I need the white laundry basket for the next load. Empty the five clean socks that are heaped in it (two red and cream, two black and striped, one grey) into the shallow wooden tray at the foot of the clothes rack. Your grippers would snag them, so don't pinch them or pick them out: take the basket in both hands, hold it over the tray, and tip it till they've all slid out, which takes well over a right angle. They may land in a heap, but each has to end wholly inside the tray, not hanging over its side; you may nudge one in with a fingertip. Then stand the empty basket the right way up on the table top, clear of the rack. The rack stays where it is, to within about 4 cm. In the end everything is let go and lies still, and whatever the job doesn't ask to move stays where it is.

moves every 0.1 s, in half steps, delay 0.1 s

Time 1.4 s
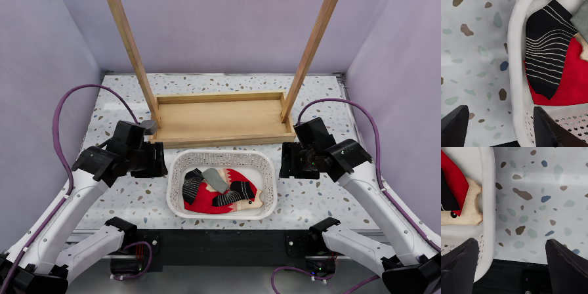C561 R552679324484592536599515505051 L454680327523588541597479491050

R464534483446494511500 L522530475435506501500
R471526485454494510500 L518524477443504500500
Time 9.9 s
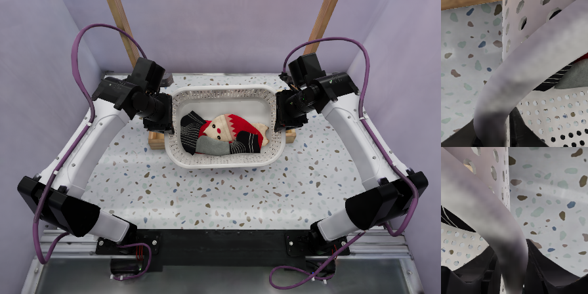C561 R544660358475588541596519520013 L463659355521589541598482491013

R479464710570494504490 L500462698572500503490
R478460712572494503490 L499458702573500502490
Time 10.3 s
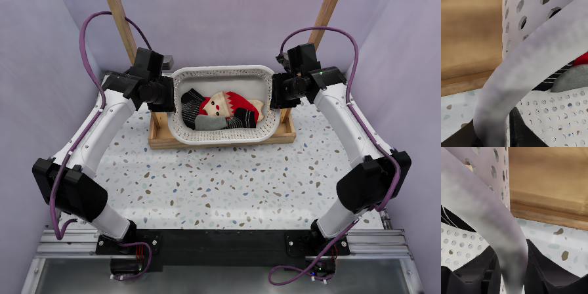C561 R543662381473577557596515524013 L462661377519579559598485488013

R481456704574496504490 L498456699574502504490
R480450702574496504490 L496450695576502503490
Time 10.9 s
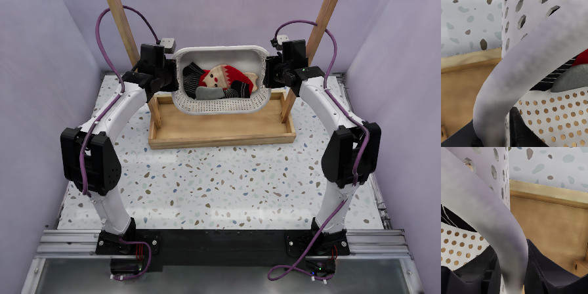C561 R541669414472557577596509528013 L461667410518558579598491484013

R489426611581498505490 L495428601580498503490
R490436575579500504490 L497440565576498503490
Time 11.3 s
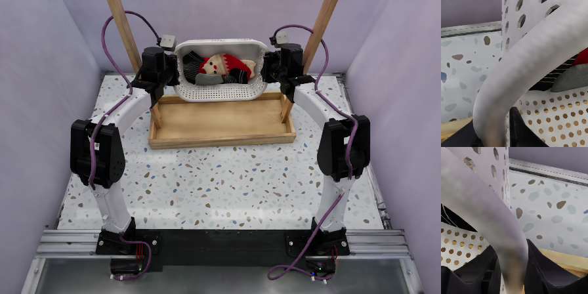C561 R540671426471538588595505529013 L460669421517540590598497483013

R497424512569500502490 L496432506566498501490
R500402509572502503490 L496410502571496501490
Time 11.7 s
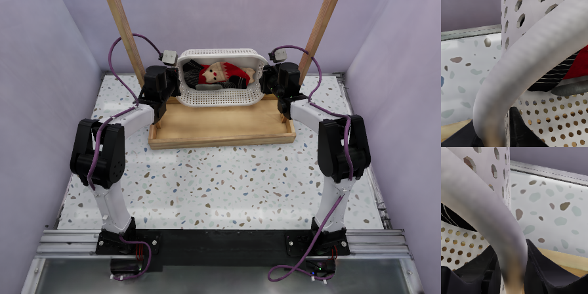C561 R540679424470527592595502531013 L460676420518528594598500481013

R499388494572502503490 L494394483571496501490
R500388491572504503490 L494394481571496501490
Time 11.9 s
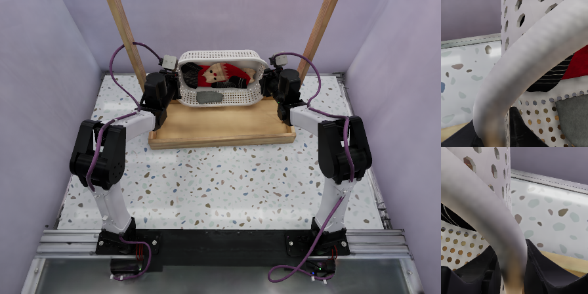C561 R540679422470519593595500531013 L460677418518521596598501481013

R501388488572504503490 L494394476569494502490
R502388484572504503490 L494396472569494502490
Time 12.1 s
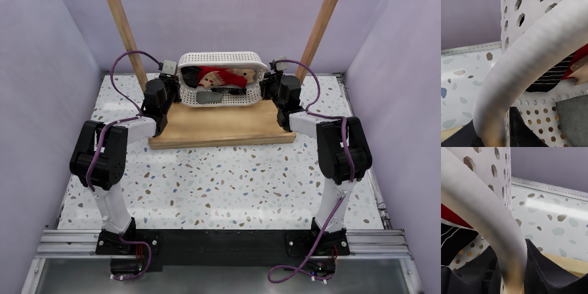C561 R540679421469512594595498531013 L460677416518514597598503481013

R504386480571504501490 L495394469569494502490
R503386477568504500490 L494398468564496502490
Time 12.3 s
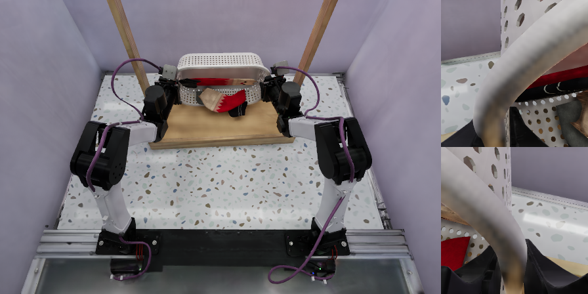C561 R540678419469504595595497531013 L460675415518505598598506482013

R502374475564504500490 L494386468561496503490
R501364473559504500490 L495376465556496503490
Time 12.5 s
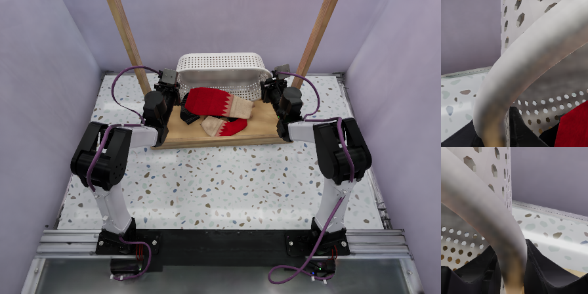C561 R540675418469495595595495530013 L460672413518497598598508482013

R501350473555504499490 L497362464554496502490
R500334471555504499490 L496346462551496501490
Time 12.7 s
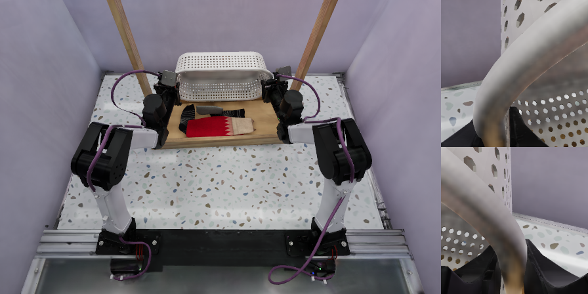C561 R541672417470489595595493530013 L461669412518491598598509482013

R498352477548504500490 L493362466545496502490
R498384481539502500490 L494392472538496502490
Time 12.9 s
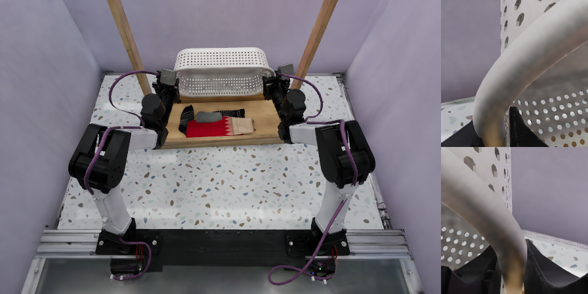C561 R541665416470483594595491529013 L461662411519484597598510483013

R496418486532502499490 L495426478529496502490
R498438490526504499490 L494448483524496500490
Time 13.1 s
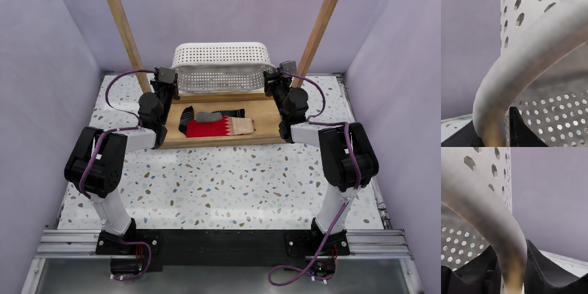C561 R541660415470479593595490529013 L461657410519480596598512484013

R496440491526504499490 L494450483522496501490
R496440491526502499490 L494450483522496501490
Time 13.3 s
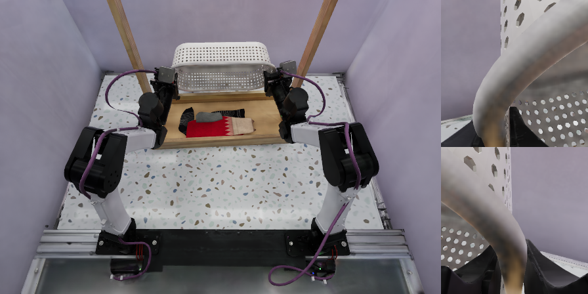C561 R541659415470478593595490529013 L461657410519479596598512484013

R499444492523502498490 L494452483522496501490
R499450492522502499490 L495458485518496501490
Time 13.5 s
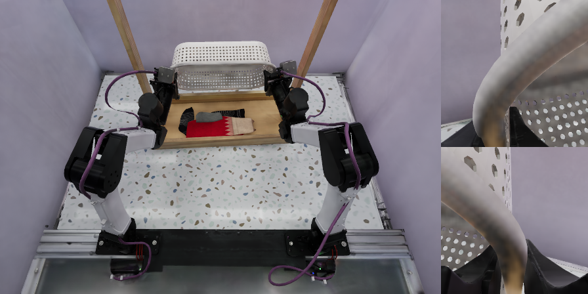C561 R541658415470476592595489528013 L461656409518477596598512484013

R499458494517504499490 L497466488515496500490
R502468495513504501490 L499474492511498500490
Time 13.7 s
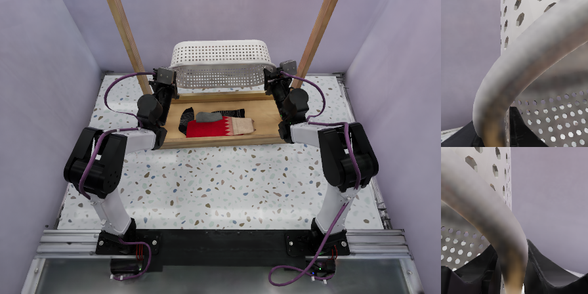C561 R540656414469473591595488528013 L460653408518474595598513485013

R503478497506502499490 L498486496506498499490
R502490499
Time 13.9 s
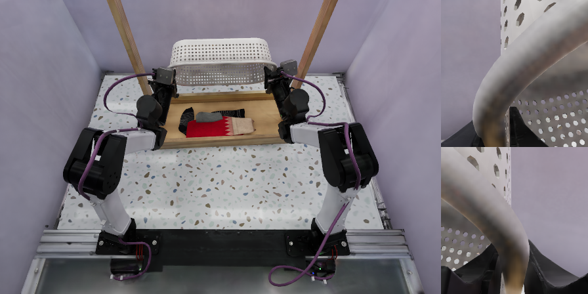C561 R540653414470469590595486527013 L460651408518470594598513486013

L500504500
R502504504 L499508503
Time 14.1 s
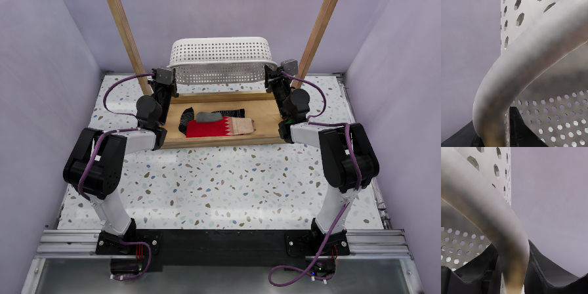C561 R540652414470468590595486527013 L460650408517468593598513486013

R500508504 L499510503
R500508504 L499510503
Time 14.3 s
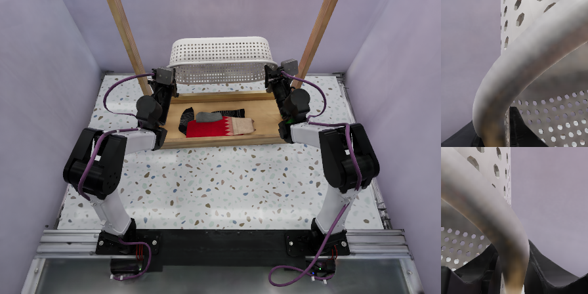C561 R540652413470468590595486527013 L460650407517468593598513486013

R502506504 L499510503
R500506504 L499508503
R500506504 L499508503
R500506504 L499508503
R500506504 L499508503
R501504502 L499506503
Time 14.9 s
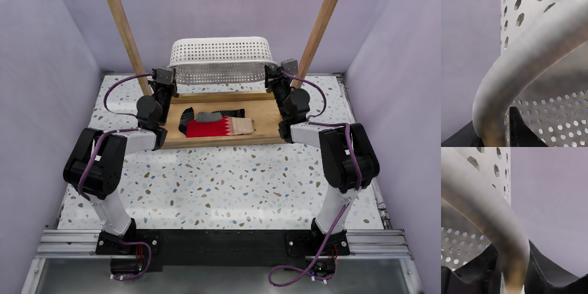C561 R540652414470468590595486527013 L460650407517469593598513487013

R501504502 L499506503
L499504503
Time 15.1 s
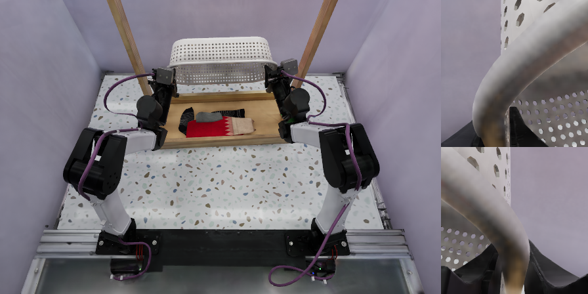C561 R540652414470469590595486527013 L460650408517469594598513487013

L501504502
hold
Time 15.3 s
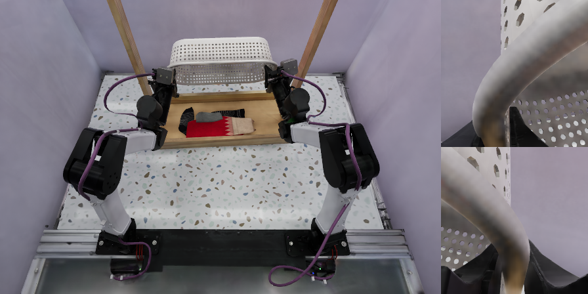C561 R540652414470469590595486527013 L460651408517470594598513487013

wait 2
R501516493480502500490 L499518494478500501490
R502534484459502497490 L500536485456500500490
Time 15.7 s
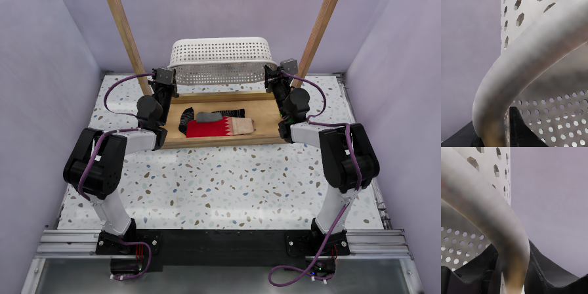C561 R540653414470470591595486527013 L460651408517470594598513487013

R504534470446502496490 L500538471443500500490
R505526458440502494490 L502532460438500499490
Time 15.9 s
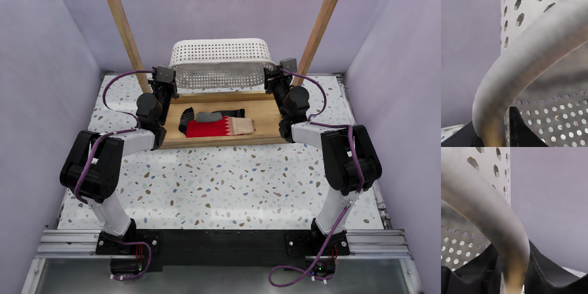C561 R540655413470479593595489528013 L460652407516479596598511486013

R509530448438502493490 L505536452434500499490
R510544445431502494490 L506546449429500499490
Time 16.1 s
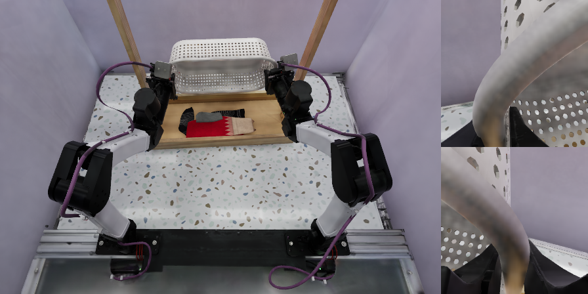C561 R540653409469490595595491530013 L460651403516490598598508485013

R515550436427504494490 L506552440425500499490
R513552426425504494490 L505554429422500498490
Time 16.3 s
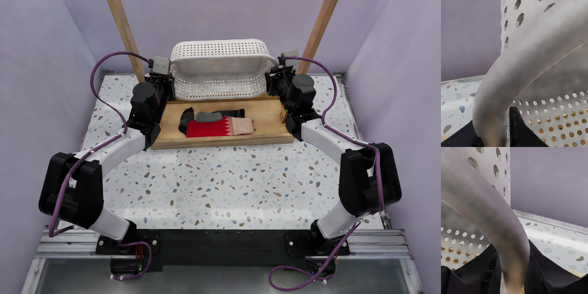C561 R540653405469504595595494531013 L460652399516504599599505484013

R514554410422504493490 L503554415420500499490
R516554399421504494490 L504554402419500500490
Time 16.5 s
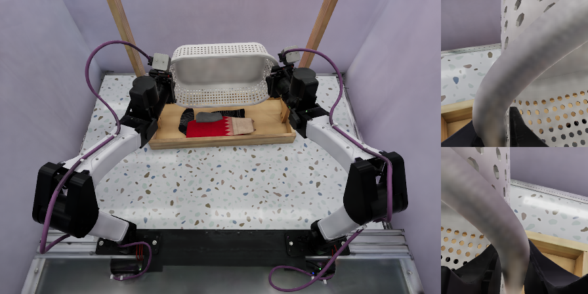C561 R541654401470519593595498531013 L461653395516519597599501483013

R516556381421504494490 L504556384418498498490
R517558367419504495490 L503558371416498499490
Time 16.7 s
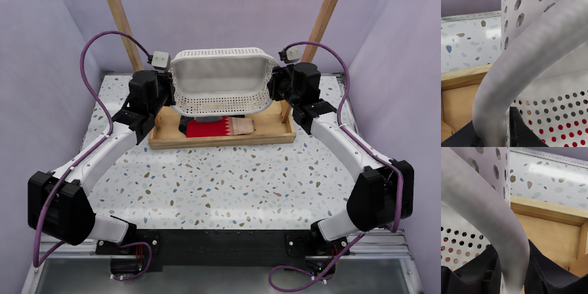C561 R541655394470534589595502531013 L461654389517534592599497483013

R515562355419504495490 L503562356415498497490
R514562347417502496490 L504562349415498497490
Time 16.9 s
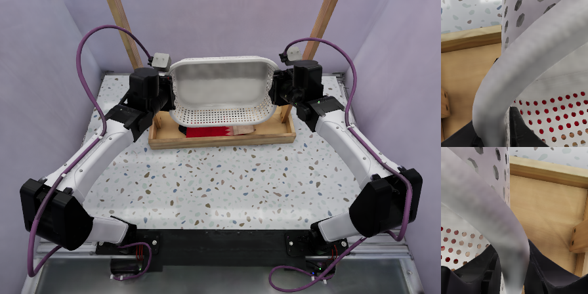C561 R542656386471549582595505530013 L462655381517549585599494484014

R513564345417502496490 L503564343415498497490
R512564343417502496490 L504562340414498495490
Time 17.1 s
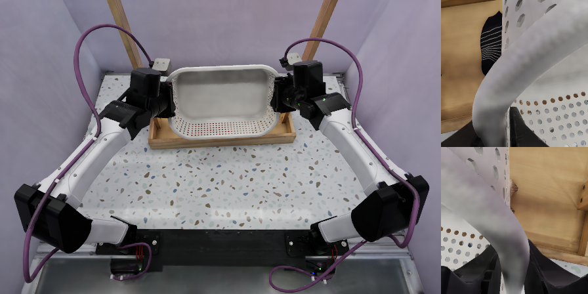C561 R543658377473563573596509528013 L463658372518563576598490485014

R511566341417502496490 L504562340414498495490
R510566342418502498490 L506562339414498495490
